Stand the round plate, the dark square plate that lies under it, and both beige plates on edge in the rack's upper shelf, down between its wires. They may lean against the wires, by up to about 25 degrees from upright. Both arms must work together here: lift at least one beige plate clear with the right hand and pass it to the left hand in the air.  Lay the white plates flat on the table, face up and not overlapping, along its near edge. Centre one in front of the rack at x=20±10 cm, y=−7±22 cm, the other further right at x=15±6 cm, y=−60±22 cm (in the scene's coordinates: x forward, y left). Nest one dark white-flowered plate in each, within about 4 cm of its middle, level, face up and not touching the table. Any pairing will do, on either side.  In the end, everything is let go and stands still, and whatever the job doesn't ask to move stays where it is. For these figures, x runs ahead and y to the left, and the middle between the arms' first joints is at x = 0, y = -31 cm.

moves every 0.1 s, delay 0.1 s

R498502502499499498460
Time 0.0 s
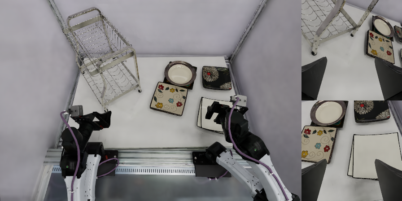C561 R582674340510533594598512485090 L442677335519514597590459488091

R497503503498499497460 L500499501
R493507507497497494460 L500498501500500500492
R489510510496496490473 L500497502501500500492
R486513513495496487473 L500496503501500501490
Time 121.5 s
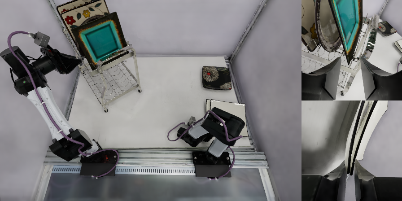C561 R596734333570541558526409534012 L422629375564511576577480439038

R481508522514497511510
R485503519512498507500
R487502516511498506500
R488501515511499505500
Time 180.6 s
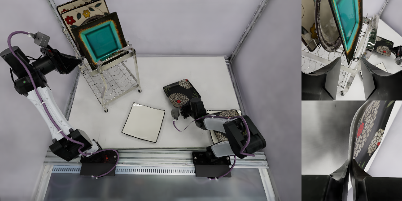C561 R553729374466564569472423558005 L422629375564511576577480439038

R458470483512484504497
R459471483512484505497
R459472482512483505497
R460473481511482506497
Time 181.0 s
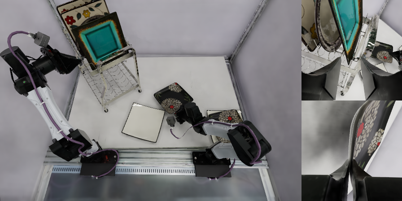C561 R542728366455564562464423552005 L422629375564511576577480439038

R461473482511483506497
R459472481511481507497
R457472480511479507497
R461473483511481508497
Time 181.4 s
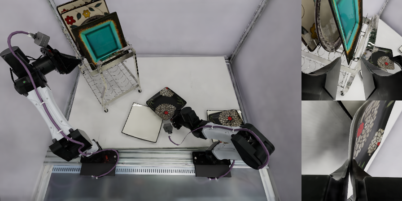C561 R533728357446564555456423547005 L422629375564511576577480439038

R459474481510479508497
R456474479510477508497
R461473484510479508497
R460473484510479509497
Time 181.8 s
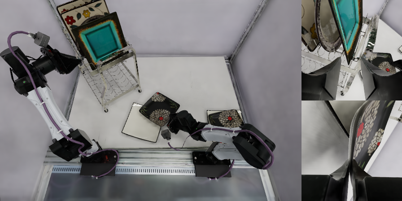C561 R525728350437564544449424539005 L422629375564511576577480439038

R461474486509480509497
R461474487509481509497
R463473491509483509497
R465471493509484510497
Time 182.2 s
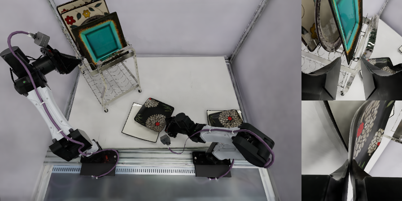C561 R520729344433565535444424534005 L422629375564511576577480439038

R466470496509486511497
R467469497509486511497
R467469497508487511497
R468469497508487512497
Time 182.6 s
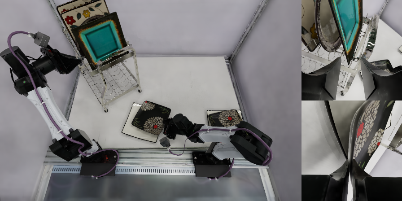C561 R517730342431566530441425530005 L422629375564511576577480439038

R469470496508487512497
R469469497508487512497
R470469498508488512497
R471469499508490512497
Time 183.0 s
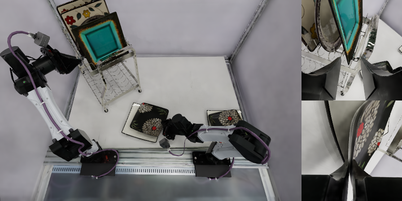C561 R515730340429566526440425527005 L422629375564511576577480439038

R474468501508491512497
R476468503509492512497
R476467504509493512497
R477467504509493512497
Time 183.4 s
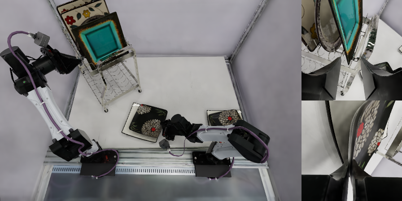C561 R514730339429566523439425526005 L422629375564511576577480439038

R478468504508494512497
R480470505508495511497
R485474506507497510497
R489479506506499508497
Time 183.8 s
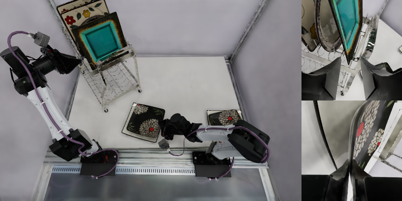C561 R510726339424562521442421520005 L422629375564511576577480439038

R493484505505500506497
R497489504503501504497
R499494503
R501499502
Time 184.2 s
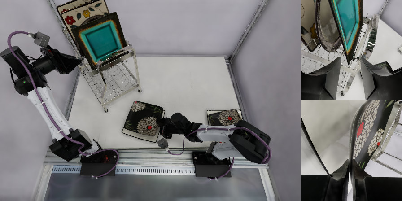C561 R508722340421557523446418517005 L422629375564511576577480439038

R502502501
R502503500
R502503500
R502503500
R502503500
R502503500
R502503500
R502503500
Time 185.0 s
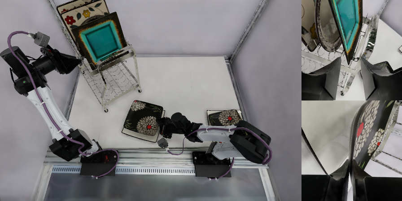C561 R508722340420556523447417516005 L422629375564511576577480439038

R501503500
R501503499
R501503499
R501507499
R501510499
R501520499
R500530498
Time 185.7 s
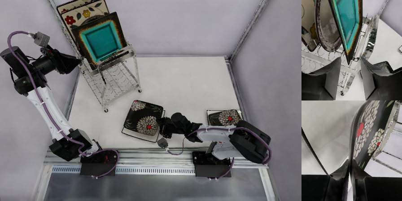C561 R508722340421556524447417517005 L422629375564511576577480439038

R501537497
R503539496
R503529497
R501517500502500503497
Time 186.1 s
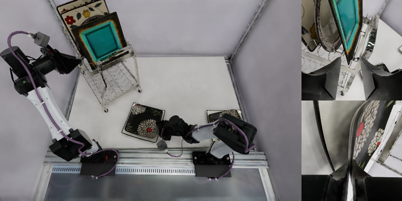C561 R507734340422558523445419518005 L422629375564511576577480439038

R503511499501500502516
R505509497500500501516
R507509495499500499514
R512519492496500495500
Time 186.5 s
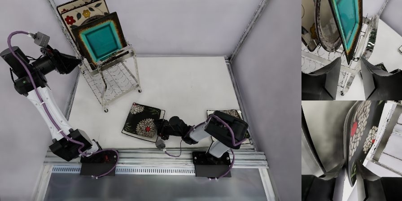C561 R504730342417549526452413513020 L422629375564511576577480439038

R515526490494500492500
R517529489493500491500
R516529489493500491500
R517524489494500491500
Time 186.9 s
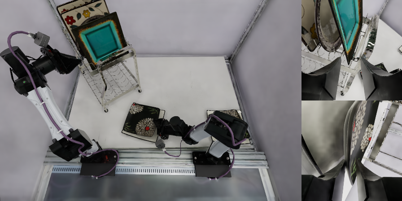C561 R505732341418551526451414513020 L422629375564511576577480439038

R516514492495500494500
R520502492497500495500
R528496490497500495500
R531488489497500495510
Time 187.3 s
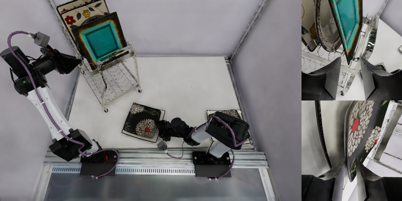C561 R508732339418552525450414514020 L422629375564511576577480439038

R530484490496500494510
R524475490495499493531
R521475488492499490525
R516470490491499488518
